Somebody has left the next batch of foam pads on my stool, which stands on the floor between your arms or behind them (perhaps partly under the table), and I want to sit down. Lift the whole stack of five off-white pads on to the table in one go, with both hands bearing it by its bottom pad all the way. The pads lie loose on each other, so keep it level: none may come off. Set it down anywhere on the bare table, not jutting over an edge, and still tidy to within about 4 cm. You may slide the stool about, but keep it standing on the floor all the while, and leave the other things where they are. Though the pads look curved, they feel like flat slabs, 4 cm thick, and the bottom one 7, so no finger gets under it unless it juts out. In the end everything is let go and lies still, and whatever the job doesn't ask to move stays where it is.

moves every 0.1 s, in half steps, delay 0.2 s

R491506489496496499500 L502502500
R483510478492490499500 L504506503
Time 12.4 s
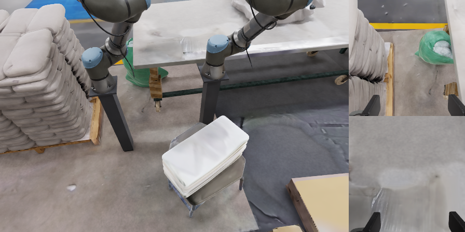C550 R561604605492588546599501516088 L359600579491587548599503513087

R466522451484480496500 L508510503500502498500
R456528434480472495500 L511512506
R438540403472458494500 L517516506498502498500
R428546386467450494500 L521520507496502497500
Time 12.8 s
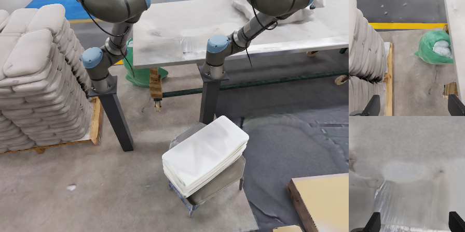C550 R556607598489592538597501526088 L360602579492588548599502512087

R416552368462440495500 L524524505494500497500
R415552366462438497500 L526526505494500497500
R413552362464434499500 L530526502492498497500
R415550360464434501500 L532528500490498499500
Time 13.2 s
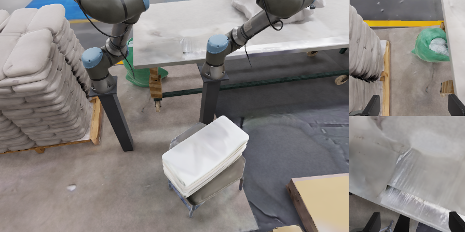C550 R542616576483598512582507557088 L364606580494589545599501512087

R418548356465430504500 L537528493488498498500
R420548356465428506500 L542530489488498500500
R422546355466424510500 L547530482484496500500
R424544355468422512500 L551532476482496502500
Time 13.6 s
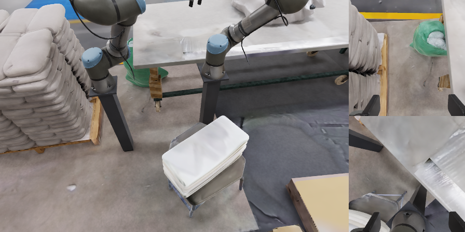C550 R526625551483597482551524583088 L371611580494592539599501513087

R429542352469422518500 L557534465478498501500
R431542352469422520500 L562534460478500501500
R437542349469424520500 L569542449474502501500
R439540347471424520500 L572544443472504500500
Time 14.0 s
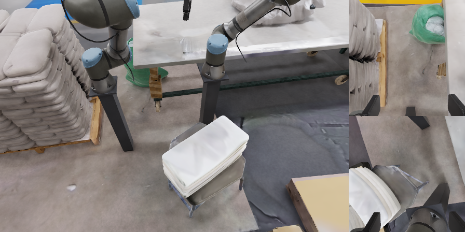C550 R513633524489589456504545589088 L381617574493596527599503514087

R450540342473424523500 L578550431468506500500
R456540343475424523500 L582552426466506498500
R468540341481422526500 L585560418466502496500
R475540339484422528500 L588564417466500496500
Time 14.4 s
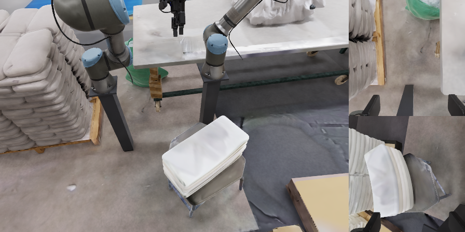C550 R503640496503579439457556571088 L395625562494599509599505511087

R490540343490424531500 L584568416469496494500
R498542348492428529500 L581568418471498494500
R507536372497440526500 L570560430476496495500
R508532392499452522500 L560554441480498497500
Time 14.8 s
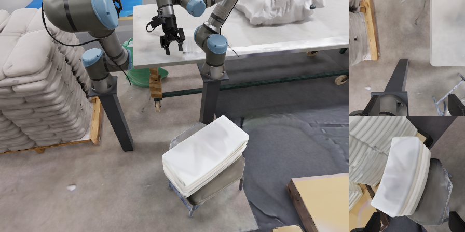C550 R500648464520577439418547532088 L412638546498599487599504511087

R509522429502468516500 L540538459488496498500
R509518449502478512500 L528528469490498499500
R505508478501488504500 L514512486
R501502490 L507506495
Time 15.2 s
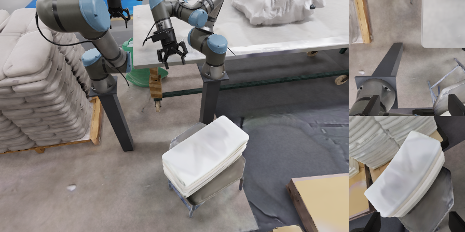C550 R502652452524579444409539515088 L418645539499598479599504512087

hold
hold
hold
R506504489500496500500 L507508493
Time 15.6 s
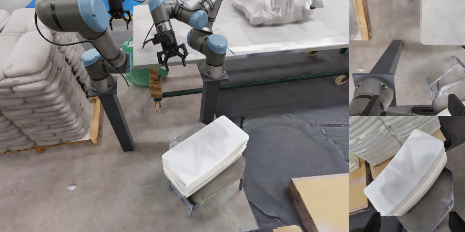C550 R502653450525579444409538513088 L419645538499598478599504512087

R513510477502490500500 L514518488496500499500
R529522451506478503500 L530538472490498501500
R539530436507470505500 L541552461486496500500
R554542408509458507500 L558574441482492502500
R564548395509452509500 L567586432480492501500
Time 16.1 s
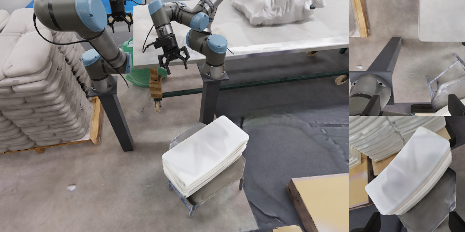C550 R507657441531581451407536501088 L425653532499596472599505513087

R576556381511448511500 L575596423477490503500
R578556379510450513500 L577598421479490503500
R583560378512452516500 L575598417479488505500
R582560380512454516500 L575598417479490507500
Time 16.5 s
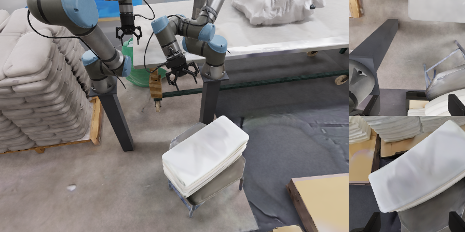C550 R519665423538586465408531478088 L436668521500592461598508518087

R584562382512458518500 L574596415481488510500
R582564382512462518500 L574596415481488510500
R584568384514466520500 L572596411485488510500
R582572384516468518500 L572596411485490510500
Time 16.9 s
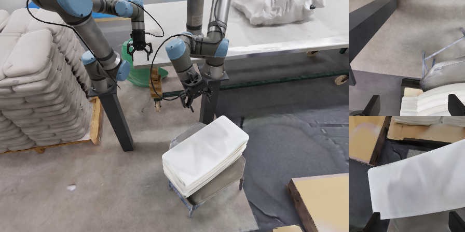C550 R534676401535592482414524455088 L450685505499586450596516524087

R581576390518470520500 L570596408489490511500
R579582391518472520500 L570598408491488509500
R578590397519476523500 L571600404493488507500
R574596399521478523500 L569602402495490507500
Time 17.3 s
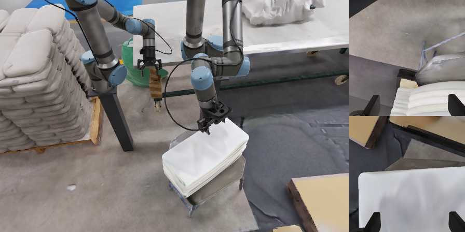C550 R550691378524597500422519440088 L464705487497582442593524530087

R564598412525482523500 L565600406497490506500
R555600420525486523500 L560598409499490504500
R544600437525492523500 L555590416500490498500
R537600446525494523500 L551586422501490496500
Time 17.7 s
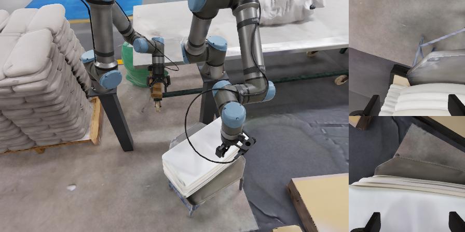C550 R562709362508598516426517435088 L476723470499581441590527535087

R525598461525498523500 L544578429503490492500
R518598468525500523500 L539574432503490492500
R509598481525502525500 L532564438503490490500
R504598488525502525500 L530560443502490488500
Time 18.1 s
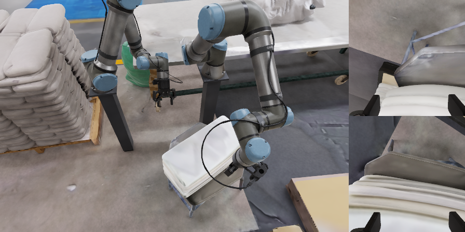C550 R566724355495596529425516436088 L484736459505582442589523540087

R496598497523502527500 L525554449502490486500
R494596499523502527500 L519550450502490486500
R489594505521502527500 L512544453502488486500
R489592507521502525500 L510540457500488486500
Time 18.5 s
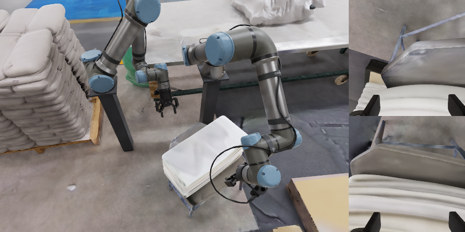C550 R566744353479587544421512439088 L489747448517581445587514547087

R486592512519502525500 L505534460498488486500
R486590512519500527500 L503530464496488485500
R484582514517500524500 L502526470496488485500
R486574512515498522500 L499524474498488486500
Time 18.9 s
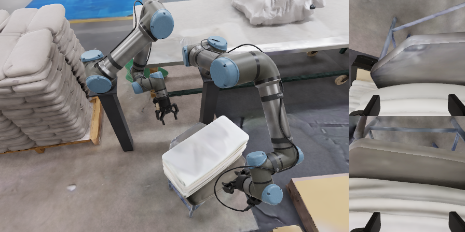C550 R564758355468578553419507441088 L490752442528579445585507553087

R489560511512500518500 L499518480498490488500
R491552511508498515500 L496512481497492490500
R493536509505500511500 L498508488497496494500
R495528507505498507500 L499506492
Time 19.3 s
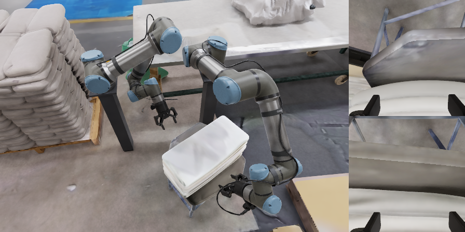C550 R561771357458569559419501441088 L490756438538575446581501559087

R497512504 L501504496
R497506504
hold
hold
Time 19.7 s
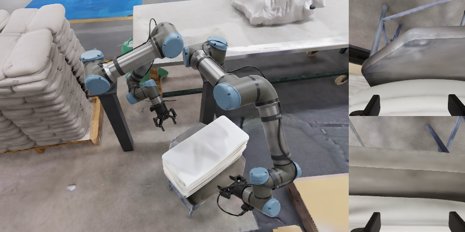C550 R561773357456567560420500441088 L489757437539575446581500559087

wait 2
R497502504 L511508493500498498500
R495504509502500502500 L522516489
R487508519507500505500 L546536476498500498500
R483510524509500507500 L563548466496500497500
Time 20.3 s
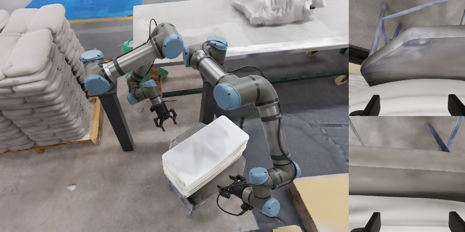C550 R560774358456566560420500440088 L491758436540574446580500560087

R478516531513502510500 L579562452
R477516533511502509500 L584562446496500497500
R478514531511502509500 L582560442496502497500
R480514528509500507500 L578554440494502497500
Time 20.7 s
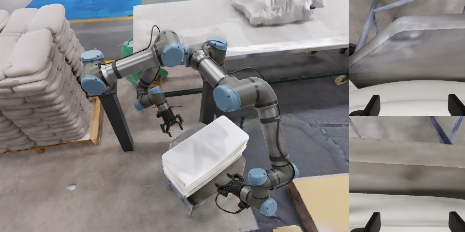C550 R557775363453560565419500441088 L504768428541573445580500559087

R482512526509500507500 L567542438494500497500
R485512522509500505500 L558534441
R488508517507500505500 L541524449496500497500
R490508515506500503500 L534518456
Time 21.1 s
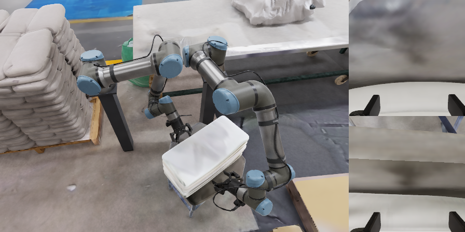C550 R554777368450554568419500441088 L518776416542570442581500559087

R492506511 L520510468
R495506509 L515506478498500500500
R497504504 L505504491
L503504496
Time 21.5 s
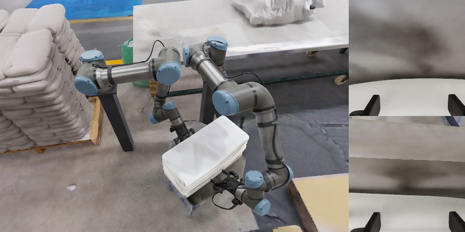C550 R553778369450552569419500441088 L522778411543568441581500559087

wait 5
R498500502 L502500500
R497500504
R497500504 L502500498
R498498502
